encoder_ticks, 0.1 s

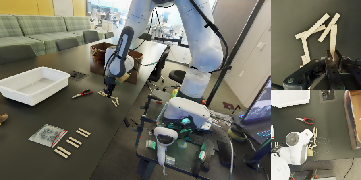R joints -2 36 -2 -135 -3 171 -1, 484 -25 58, 0 1 -100, -2 100 1, 9. Camera 89 662 599, 25 -82 -51, -91 -38 16
2023,2456,2030,517,2009,3997,2034,9

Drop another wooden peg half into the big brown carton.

1956,2371,2037,503,2007,3925,1972,0
